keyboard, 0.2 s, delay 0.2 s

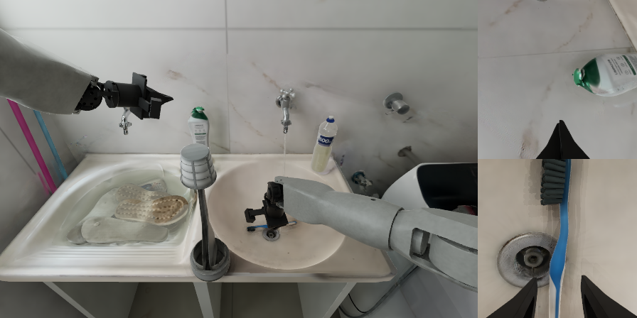R 124 755 516, -2 99 11, -17 -11 98, 37. L -197 297 615, 67 37 64, -26 93 -26, 0. Base. Head 0 40. Camera 611, 0 65 76, 100 0 0

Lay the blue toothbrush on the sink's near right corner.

R> a1 r1 w3 i1
